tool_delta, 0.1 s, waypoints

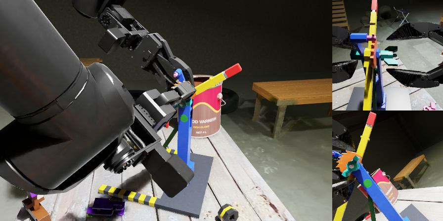R 38 210 510, 49 15 86, -56 81 18, 59. L 55 207 583, 70 64 -31, -61 77 20, 20. Camera 467, 0 41 91, 100 0 0

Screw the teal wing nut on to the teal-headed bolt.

R498501501509500467501 L499499500501501499480
